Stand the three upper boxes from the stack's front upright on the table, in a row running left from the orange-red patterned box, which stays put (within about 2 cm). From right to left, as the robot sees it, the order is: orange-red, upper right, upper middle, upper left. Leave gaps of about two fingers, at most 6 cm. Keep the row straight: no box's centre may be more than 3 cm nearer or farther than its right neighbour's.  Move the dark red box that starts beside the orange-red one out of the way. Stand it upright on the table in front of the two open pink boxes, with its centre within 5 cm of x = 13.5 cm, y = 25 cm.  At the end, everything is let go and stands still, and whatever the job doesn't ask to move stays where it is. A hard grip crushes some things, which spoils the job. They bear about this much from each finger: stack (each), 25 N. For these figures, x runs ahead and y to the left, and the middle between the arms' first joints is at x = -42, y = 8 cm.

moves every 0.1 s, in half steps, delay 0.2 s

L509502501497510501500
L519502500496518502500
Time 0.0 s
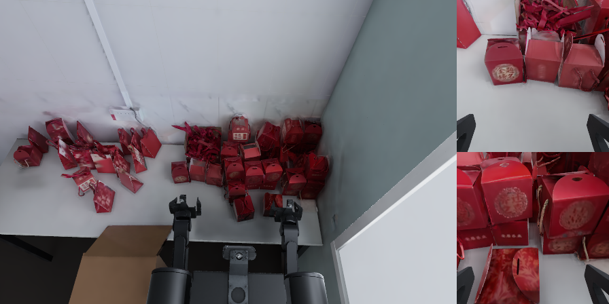C555 R573805387504537593600501495099e579815271 L457805392501538592600498500099e444816276

L527504502494530506500
L544506505492544505500
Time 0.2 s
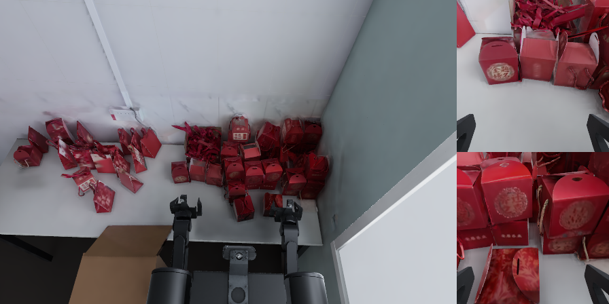C555 R573805387504537593600501495099e579815271 L458806391505539592600497496099e443815276

L546506509490550508500
L544510508489550510500
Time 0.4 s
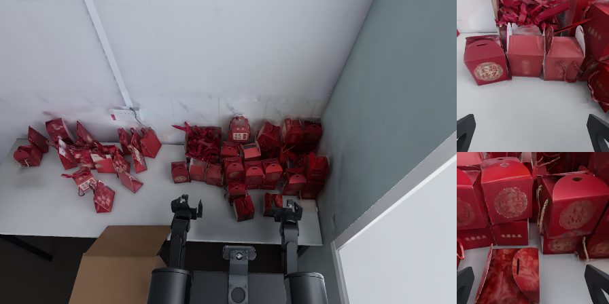C555 R573805387504537593600501495099e579815271 L462806391517542589598497482099e438814277

L548512510490550508500
L550516509489552507500
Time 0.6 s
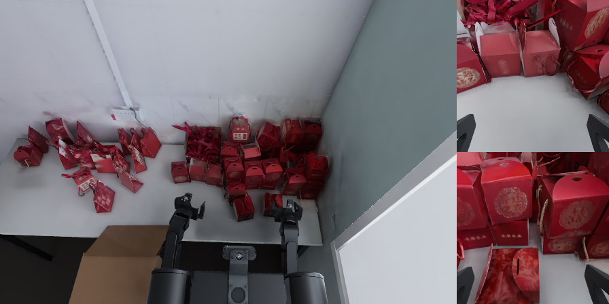C555 R573805387504537593600501495099e579815271 L468807391533545583593498464099e430812281

L548518510488552509500
L542518511488550509500
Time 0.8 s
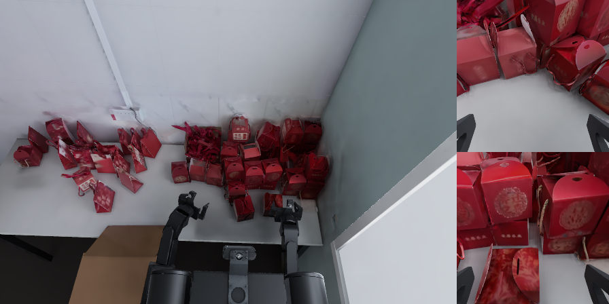C555 R573805387504537593600501495099e579815271 L474807391548548573584498446099e424809287

L545518510488550509500
L548520510486550508500
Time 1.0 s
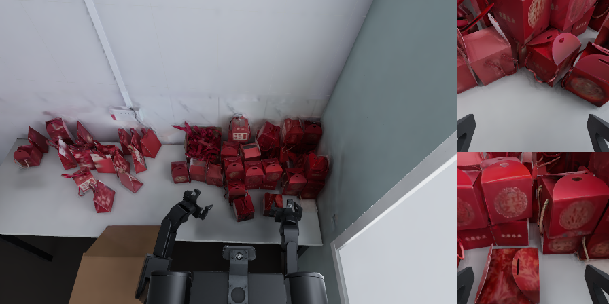C555 R573805387504537593600501495099e579815271 L479808391560552561572498430099e419805295

L547520511486550508500
L544522512488550509500
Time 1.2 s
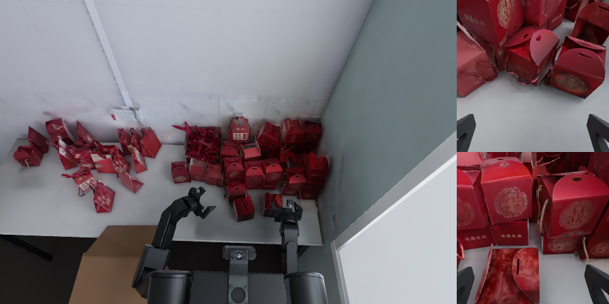C555 R573805387504537593600501495099e579815271 L485809391570555546557496418099e417801304

L541524510486550508500
L536526510485548510500
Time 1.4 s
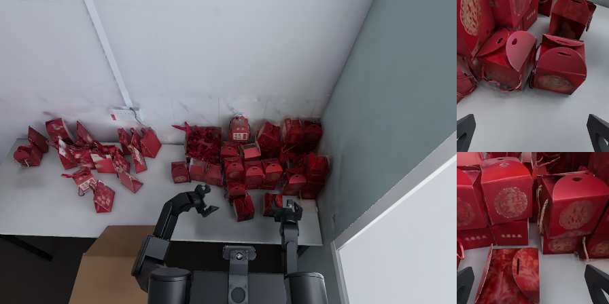C555 R573805387504537593600501495099e579815271 L490809391576558529539494408099e416797314

L550538506489530507500
L569546501492512502500
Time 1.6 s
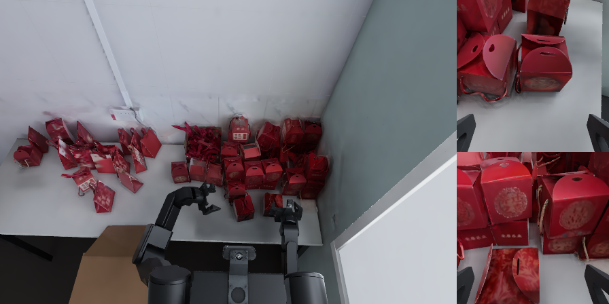C555 R573805387504537593600501495099e579815271 L494810391579561512521491403099e417792323

L578548481494508499500
L567546477496504500500
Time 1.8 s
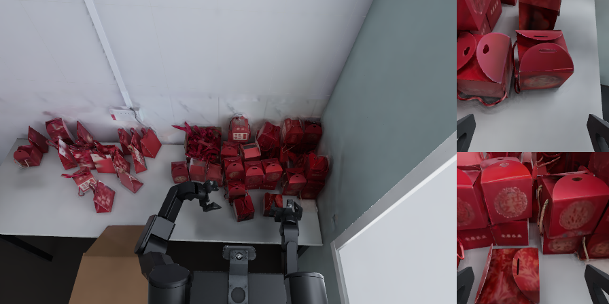C555 R573805387504537593600501495099e579815271 L497813394577563505514490402099e420789330

L539536481
L525526482
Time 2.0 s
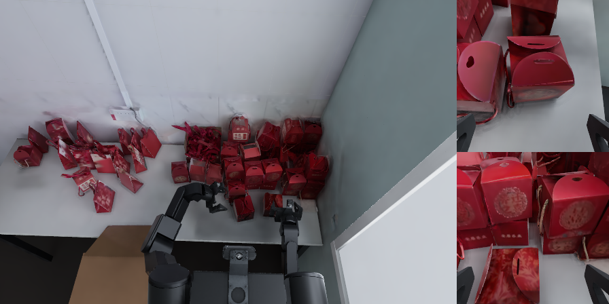C555 R573805387504537593600501495099e579815271 L504816393577563503512490401099e425791331

L513516489
L512512491
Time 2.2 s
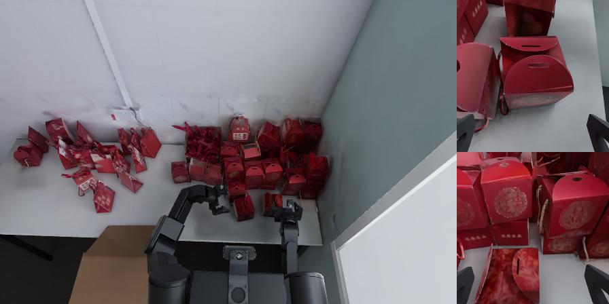C555 R573805387504537593600501495099e579815271 L507819392577563502512489401099e427792331

L512512491
L512510491
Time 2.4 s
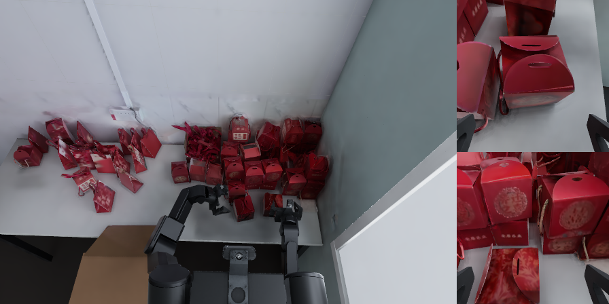C555 R573805387504537593600501495099e579815271 L507819392577563502512489401099e427792331

L512510491
L512510491
L510510492
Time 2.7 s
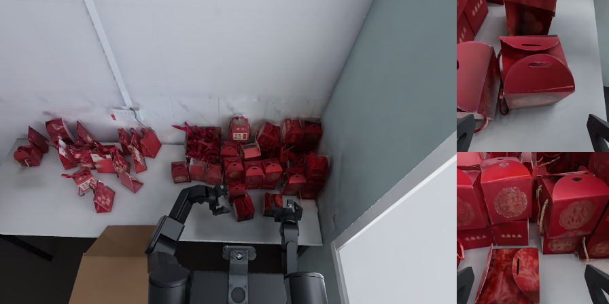C555 R573805387504537593600501495099e579815271 L507819392577563502512489401099e427792331

L503506495
hold
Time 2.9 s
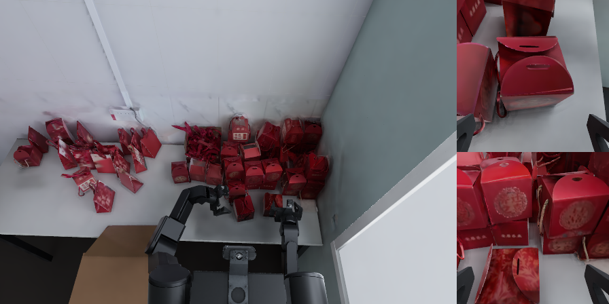C555 R573805387504537593600501495099e579815271 L508820391578563502512488401099e428793330

hold
hold
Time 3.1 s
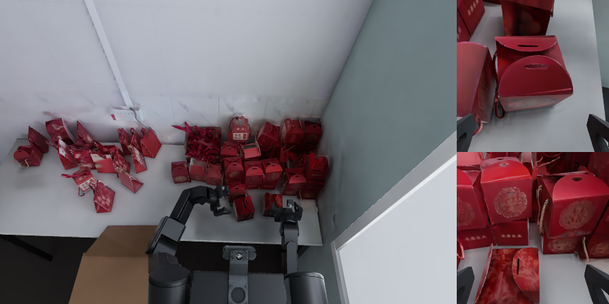C555 R573805387504537593600501495099e579815271 L508820391578563501512488401099e428793330

L518514497
L534526497
L541526497
L534520502
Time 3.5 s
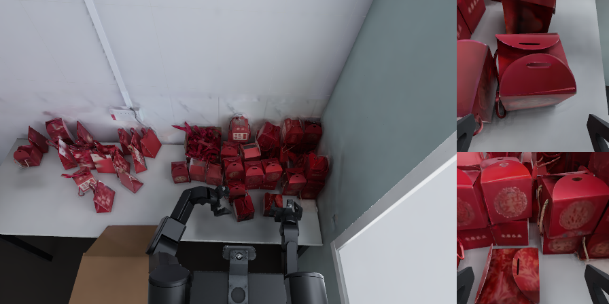C555 R573805387504537593600501495099e579815271 L510822391577564502512489401099e429794330

L516512496
L509506485
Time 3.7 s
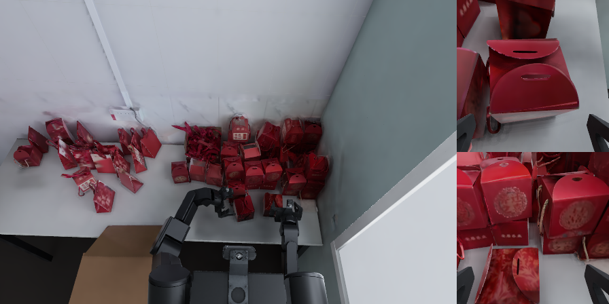C555 R573805387504537593600501495099e579815271 L514825391577563501511488401099e433795331

L510502483
L511498486
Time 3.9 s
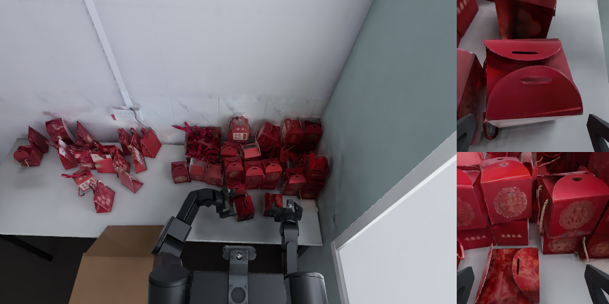C555 R573805387504537593600501495099e579815271 L515827390577563501512487402099e434796330

L517496499
L524500503
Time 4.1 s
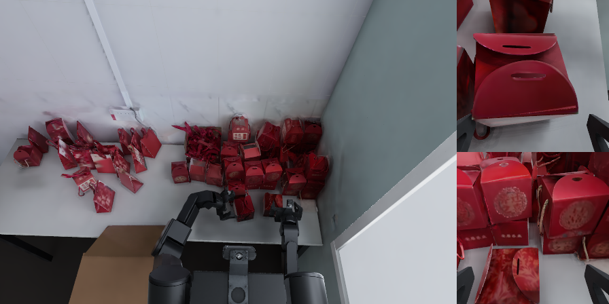C555 R573805387504537593600501495099e579815271 L516828388577564501512486402099e434797329

L528504503
L526510504503498499500
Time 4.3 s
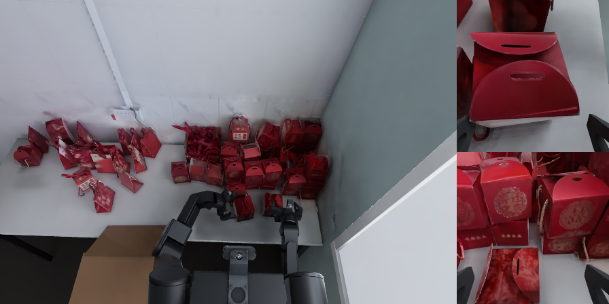C555 R573805387504537593600501495099e579815271 L517829388577564501512487402099e435797329

L520512505506494501500
L519508500507492500500
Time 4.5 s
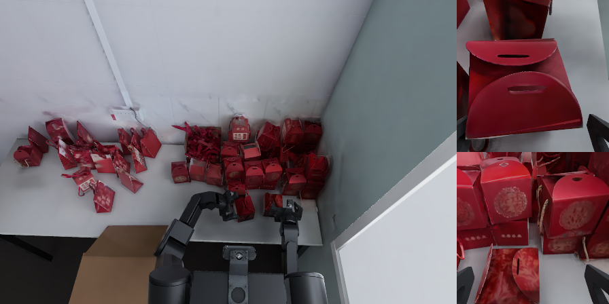C555 R573805387504537593600501495099e579815271 L520830388577564502512488401099e437797329

L521508496509490501500
L522500502512488500500
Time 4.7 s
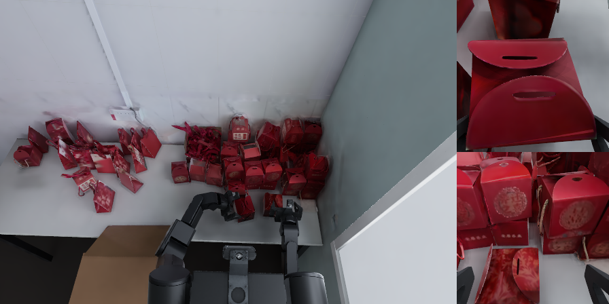C555 R573805387504537593600501495099e579815271 L521832389576565505515490402099e438798328

L523488509514490497500
L514488515515488498500
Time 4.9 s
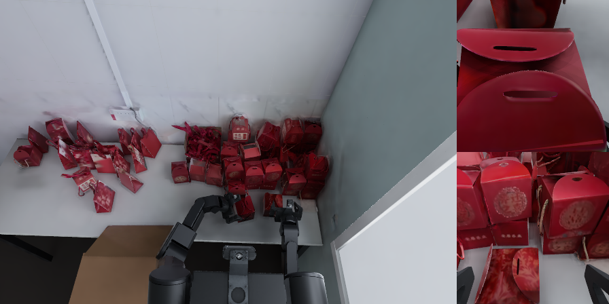C555 R573805387504537593600501495099e579815271 L522835389574566510520492402099e439800326

L506486513510492499495
L505482503505498496495
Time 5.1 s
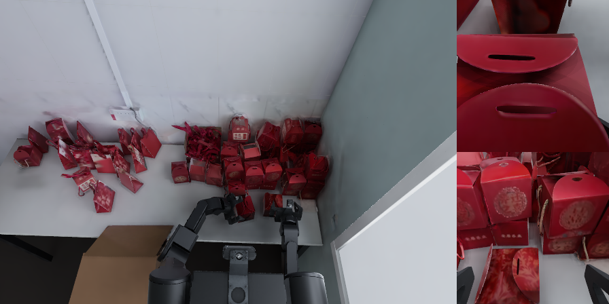C555 R573805387504537593600501495099e579815271 L524836389573566516524497403099e440802324

L503480507505500496492
L501482505504500498492
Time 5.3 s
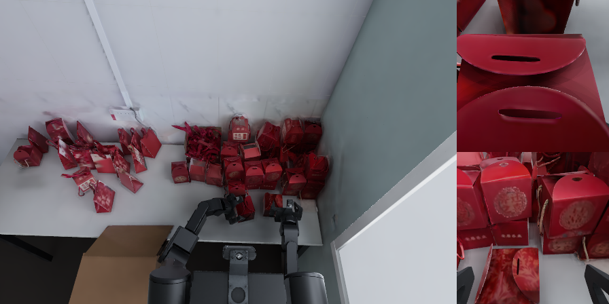C555 R573805387504537593600501495099e579815271 L524837390573566518525499403096e440802324

L500484507504500498492
L502482508504500498492
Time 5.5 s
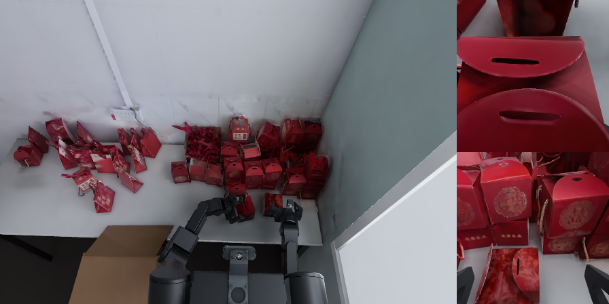C555 R573805387504537593600501495099e579815271 L525836390573566518525499403090e441802323

L500486507504498498492
L501488505502500497492
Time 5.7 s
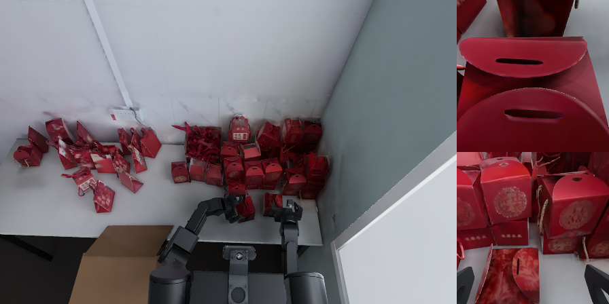C555 R573805387504537593600501495099e579815271 L525836390573566519525499403086e441802323

L501494503501500498495
L501498503500500500506
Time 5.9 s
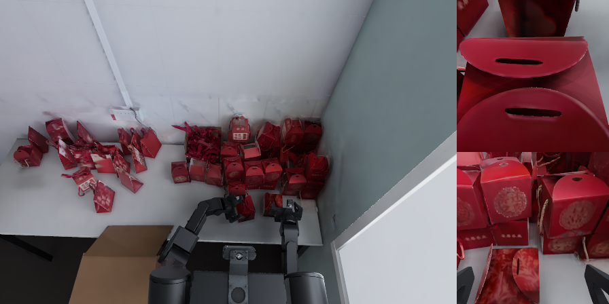C555 R573805387504537593600501495099e579815271 L525835390573565519526500403086e440802323

L492478493
L485460486
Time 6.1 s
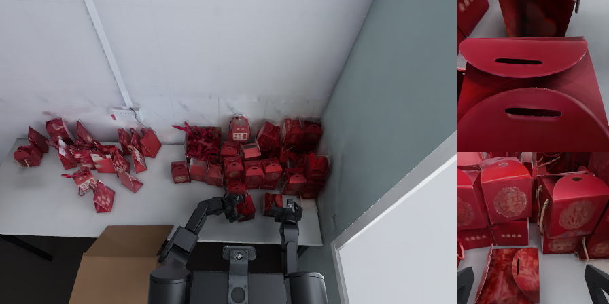C555 R573805387504537593600501495099e579815271 L525835390574565519526500403086e440802323

L476452481
L467464478
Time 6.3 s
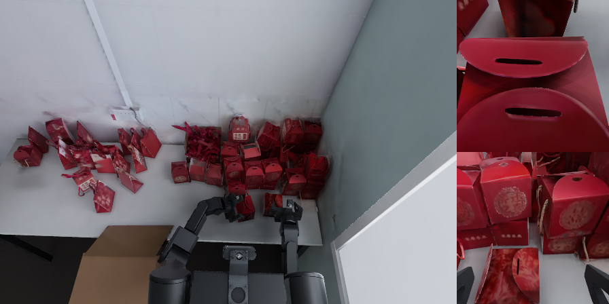C555 R573805387504537593600501495099e579815271 L525832390573565519525499403086e440803323

L469488486
L481498496
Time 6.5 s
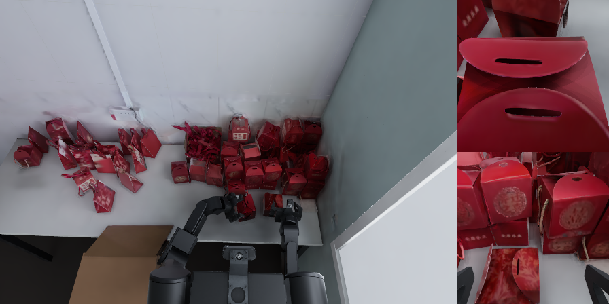C555 R573805387504537593600501495099e579815271 L524827387575564518525499403086e439803321

L492502498
L492502498
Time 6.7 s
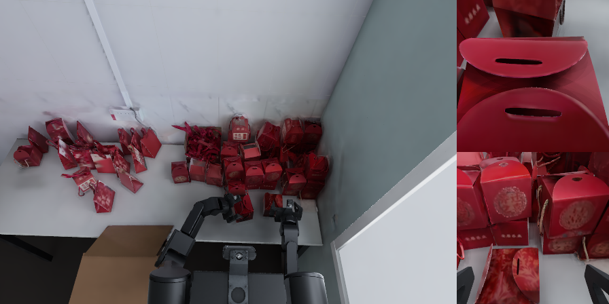C555 R573805387504537593600501495099e579815271 L522826386574564519525500403086e437803320

L492504498
L492504498
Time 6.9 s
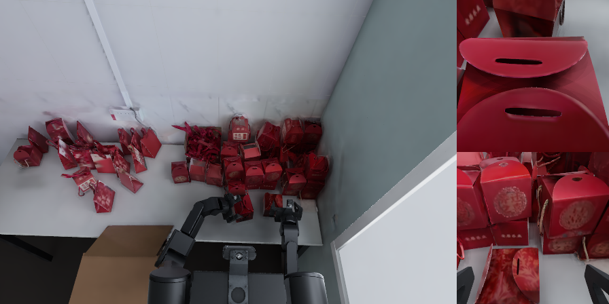C555 R573805387504537593600501495099e579815271 L522825386574564519525500403086e437803320

L492504498
L493504500
L496502500
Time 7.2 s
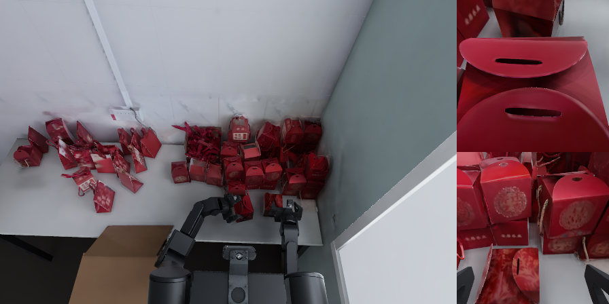C555 R573805387504537593600501495099e579815271 L521825386574564519525500403086e437803320

hold
hold
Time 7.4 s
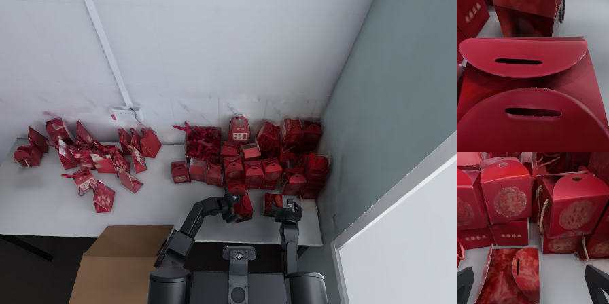C555 R573805387504537593600501495099e579815271 L521826386574564519525500403086e437803320

hold
L490500482500488500500
L481500465500478500500
L468502437500468500500
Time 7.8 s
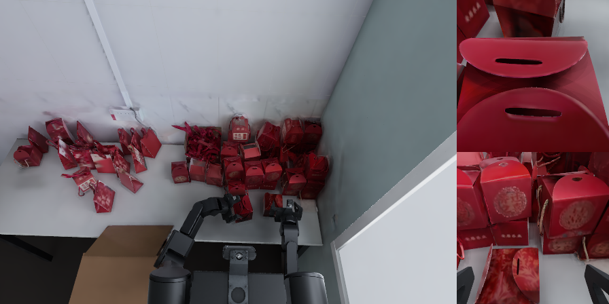C555 R573805387504537593600501495099e579815271 L520826386574564521527500404086e436804318

L459498432502456501500
L451486450505452499500
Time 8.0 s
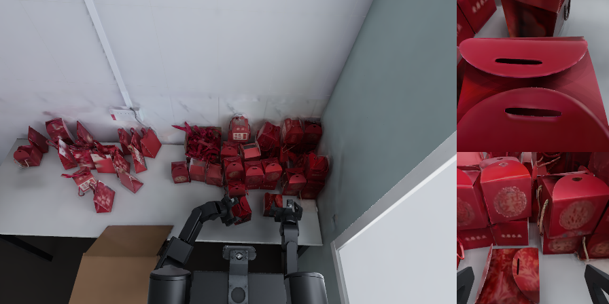C555 R573805387504537593600501495099e579815271 L517827382571565527537498407086e436807310

L446482473505452496500
L438480522505448496500
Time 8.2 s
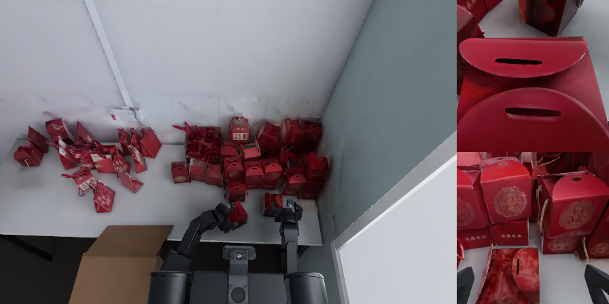C555 R573805387504537593600501495099e579815271 L511829376563567539553499415086e435811297

L437478551505448496500
L432486571504448498500
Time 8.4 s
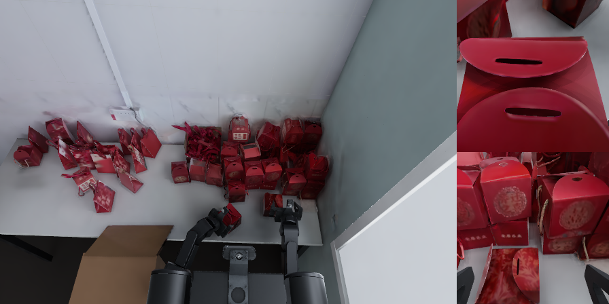C555 R573805387504537593600501495099e579815271 L503829375554567551568500427086e436813287

L425490579504448498500
L429498584502448497500
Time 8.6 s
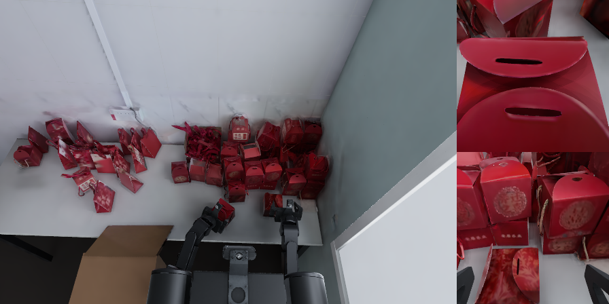C555 R573805387504537593600501495099e579815271 L495827381543566562581501442086e439814284

L433502590499448497500
L444502599499460497500
